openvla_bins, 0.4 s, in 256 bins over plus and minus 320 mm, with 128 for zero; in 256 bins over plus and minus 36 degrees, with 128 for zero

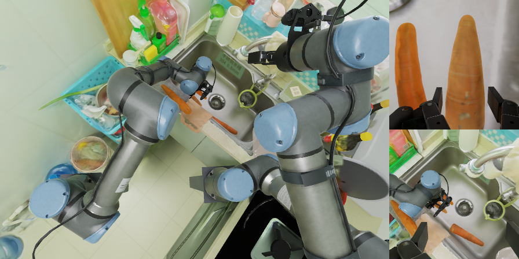R 213 -212 585, -17 -25 95, 98 -3 17, 88. L -24 -207 1181, -23 35 91, -57 71 -42, 55. Camera 1748, 14 -25 -96

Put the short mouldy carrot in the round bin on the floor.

128 128 128 128 128 128 255 128 128 129 128 128 128 161
